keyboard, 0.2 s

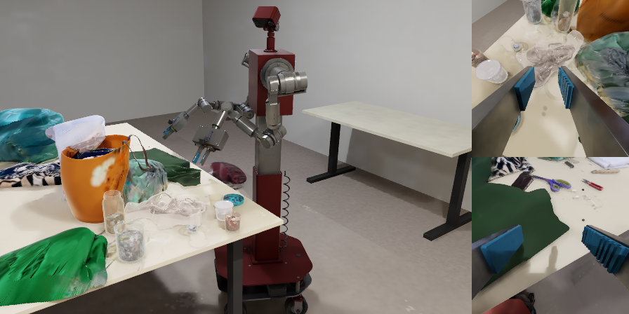R -420 735 2400, -75 65 -9, -12 0 99, 74. L -165 656 1745, -41 68 -61, -84 -1 55, 30. Base. Head 51 47. Camera 843, 0 34 94, 100 0 0

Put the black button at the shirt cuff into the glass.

B 6 -8 0.1
